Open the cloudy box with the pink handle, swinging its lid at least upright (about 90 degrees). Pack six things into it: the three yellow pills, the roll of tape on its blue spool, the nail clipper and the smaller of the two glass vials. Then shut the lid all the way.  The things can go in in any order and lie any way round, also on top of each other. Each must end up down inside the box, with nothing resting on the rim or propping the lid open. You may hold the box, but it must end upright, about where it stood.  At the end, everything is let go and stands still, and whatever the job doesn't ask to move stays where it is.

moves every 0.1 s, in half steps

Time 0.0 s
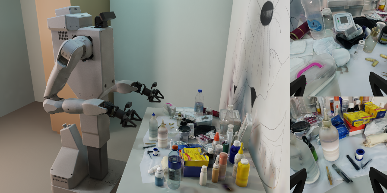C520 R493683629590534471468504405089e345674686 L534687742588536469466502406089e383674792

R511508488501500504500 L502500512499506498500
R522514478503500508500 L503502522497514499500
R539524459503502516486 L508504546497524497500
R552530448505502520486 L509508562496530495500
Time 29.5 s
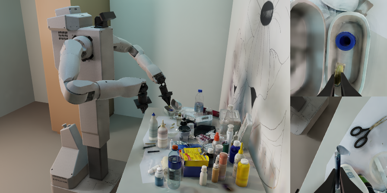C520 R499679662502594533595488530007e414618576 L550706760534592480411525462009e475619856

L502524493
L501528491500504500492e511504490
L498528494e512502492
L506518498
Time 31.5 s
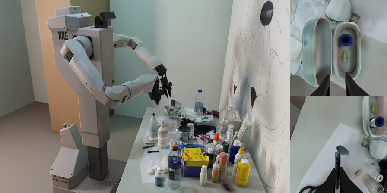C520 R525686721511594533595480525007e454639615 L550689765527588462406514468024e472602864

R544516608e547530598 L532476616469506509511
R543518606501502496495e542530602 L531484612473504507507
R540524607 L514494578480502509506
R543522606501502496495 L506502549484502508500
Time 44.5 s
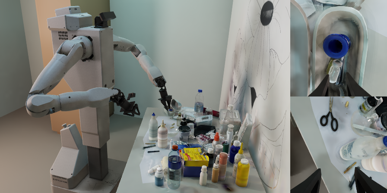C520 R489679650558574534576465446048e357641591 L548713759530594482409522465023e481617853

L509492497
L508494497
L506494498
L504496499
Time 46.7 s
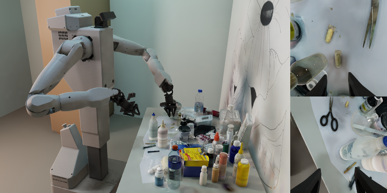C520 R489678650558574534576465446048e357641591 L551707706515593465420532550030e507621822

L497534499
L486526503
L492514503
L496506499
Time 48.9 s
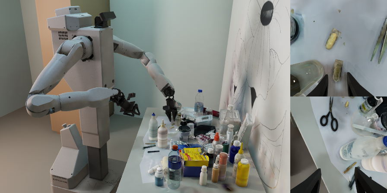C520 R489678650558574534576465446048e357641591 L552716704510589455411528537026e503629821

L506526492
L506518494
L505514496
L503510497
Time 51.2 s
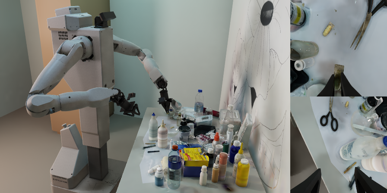C520 R489678650558574534576465446048e357641591 L542702715519589458406529518009e495624836

L466492628506460506492e426476592
L478492631506458504492e427472587
L499492636507452502492e432464579
L505500642508450506492
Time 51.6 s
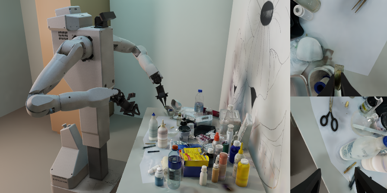C520 R489678650558574534576465446048e357641591 L540699738528590467404526489009e483619851

L525512627508456506492
L541516606508464504492
L543532574505478502492
L538542548503488501492
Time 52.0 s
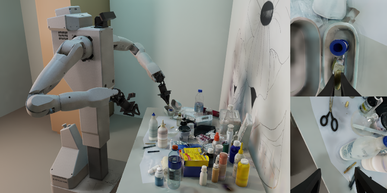C520 R489678650558574534576465446048e357641591 L548703758533592478409526469009e478615857

L524546526
L507546508
L497534499
L496520495
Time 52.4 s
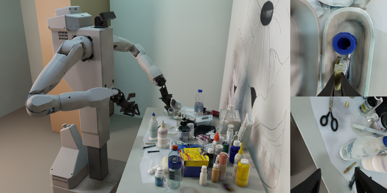C520 R489678650558574534576465446048e357641591 L550711760533592479409525467009e478617855

L501506497498500501514
L503500501500500500510
L501498502500500500508
hold
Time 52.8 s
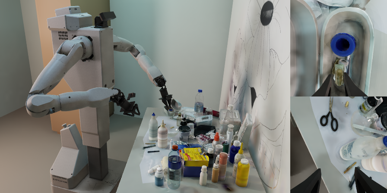C520 R489678650558574534576465446048e357641591 L550712760533592478409525467018e478618855

hold
hold
L497480492500502500500
L497462484502506499500
L494448458503518497500
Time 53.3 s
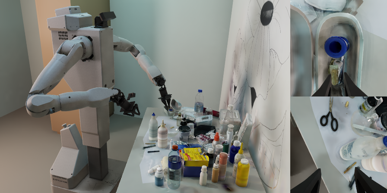C520 R489678650558574534576465446048e357641591 L548709757531593478407524471018e479618854

L500440441506526492500
L502456415507540491507
L496478391510550492507
L495486370510558492509
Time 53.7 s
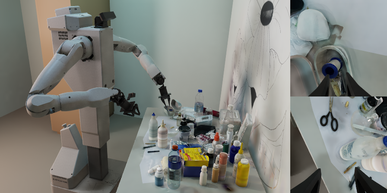C520 R489678650558574534576465446048e357641591 L545704743528593477404529501024e486618848

L502482361509560490506
L514484366512562487506
L518486362512564487500e583508399
L514490353512566487500e581508387
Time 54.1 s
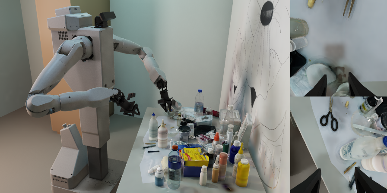C520 R489678650558574534576465446048e357641591 L545705721523594475415531542030e500621832

L513494349512566487500e576510378
L511502363511562490500e565512382
L511510375512556492500e551516387
L511522411508538493500e529520414
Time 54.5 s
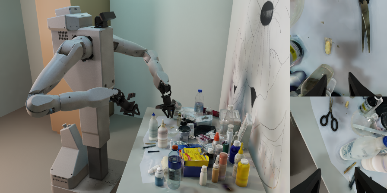C520 R489678650558574534576465446048e357641591 L547707698519595475439532573030e510624813

L509530440503520497500
L502530470502510499500
L504528494
L502514499e492516496
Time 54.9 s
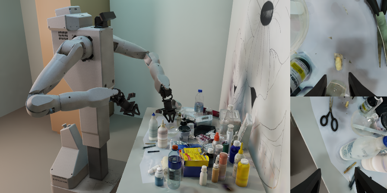C520 R489678650558574534576465446048e357641591 L548712692518595475445531577030e512627806

Le493514498
hold
hold
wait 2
L502506499500502500500
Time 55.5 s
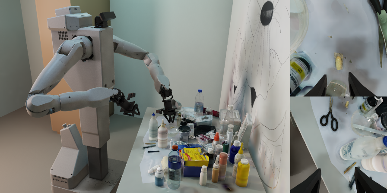C520 R489678650558574534576465446048e357641591 L548712692518595475445531577030e511628806

L503514497500504500500
L505522496500506500500
L503528490500506500500
L503528490e490524484
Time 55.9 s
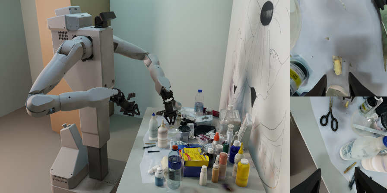C520 R489678650558574534576465446048e357641591 L550716691517595474447531579030e511630804

L502526489e488526485
L497524492
L498518494
L501510496
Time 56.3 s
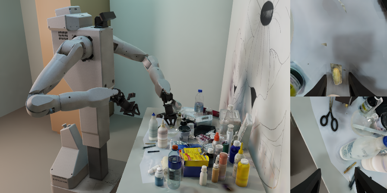C520 R489678650558574534576465446048e357641591 L550720690517595475447530579031e509633802

L502504495
L502504495
L502504495
L502504495
L502504495
L502504495
L501504496
L501504497
L501504497
L501504496
L501504497
L502504495499500498469
L502506495499500498469
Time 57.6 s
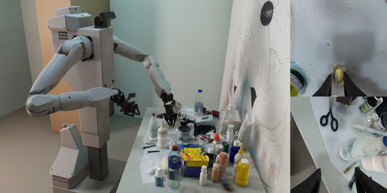C520 R489678650558574534576465446048e357641591 L550720690517595474448531579013e509633802

L497504499500500500483
L498500501500500500492
L493484505501498502492
L485468505501498502492
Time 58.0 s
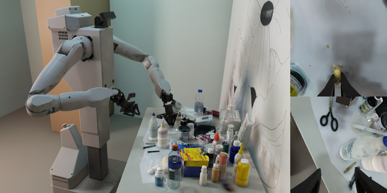C520 R489678650558574534576465446048e357641591 L549720689517595475447530579008e509633802

L473438514498494501492
L472416523496488501492
L477420550495478504492
L480438569493470505492
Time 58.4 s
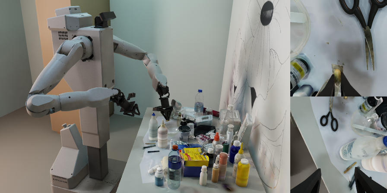C520 R489678650558574534576465446048e357641591 L542706694517595473438532572008e508629812

L474464596494462506492e451496597
L465486612493456511492e437504605
L459502620492452513492
L463502623495452515492
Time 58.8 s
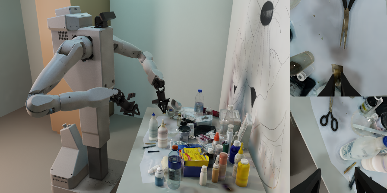C520 R489678650558574534576465446048e357641591 L536701713519594472417531547008e497628830

L481496617494452513492
L492492611491452512492
L503494607491452512492
L504502609494450513492
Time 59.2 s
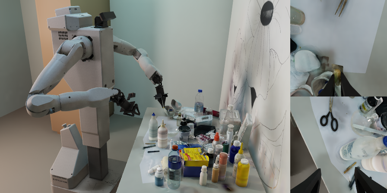C520 R489678650558574534576465446048e357641591 L537698733521594472404526513008e485625846

L511508604494450513492
L517508598492452513492
L526516593494458513492
L532526591495462510492
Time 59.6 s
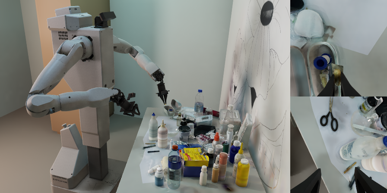C520 R489678650558574534576465446048e357641591 L542699749523593472404517480008e476622854

L536540572498476507492
L528550550499488504492
L522546526501494502492
L510540505
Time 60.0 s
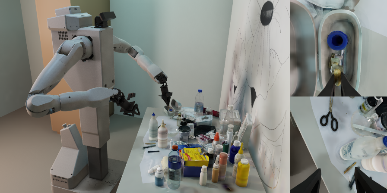C520 R489678650558574534576465446048e357641591 L548708760523594475406515471008e474621856

L500528494
L498520494
L502510499500500500514
L504500501501500497510
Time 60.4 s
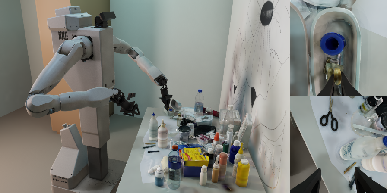C520 R489678650558574534576465446048e357641591 L547712759522594475405515471013e474624855

L502496499499500498508
hold
hold
L502496499
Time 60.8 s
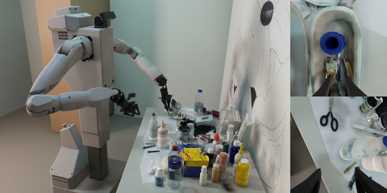C520 R489678650558574534576465446048e357641591 L547712759523594475405515471017e473624855

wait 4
L499478498
L497458497
L501422496493500505520
L514396497486502507520
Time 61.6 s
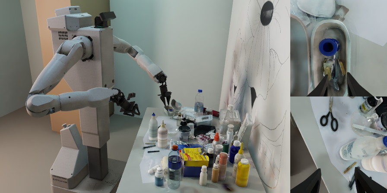C520 R489678650558574534576465446048e357641591 L545702756519594470405510471030e474620856

L542400504481502507534
L558418509481502507525
L574464519486500507534
L586496521489500506523
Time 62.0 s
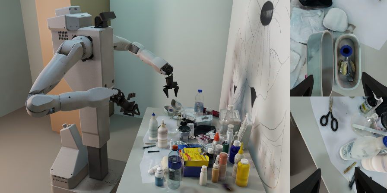C520 R489678650558574534576465446048e357641591 L557689759513590458404501472073e476614858

L574536517494498502514
L552560509
L517568500
L495562493
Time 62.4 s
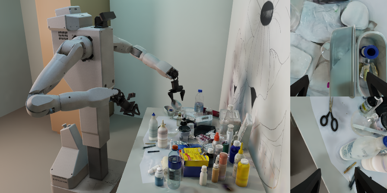C520 R489678650558574534576465446048e357641591 L566699761514589457404501471081e479620853

L495542498
L497528499
L492518501
L484512497
